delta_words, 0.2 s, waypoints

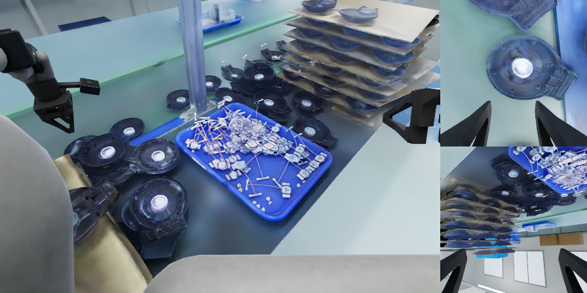R 302 204 261, -5 63 77, -100 -4 -3, 89. L -403 377 449, 0 100 1, 46 1 -89, 42. Base. Camera 466, 0 72 70, 100 0 0

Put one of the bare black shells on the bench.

L right 2 down 14 near 2 ccw 1 close 1 B500500500
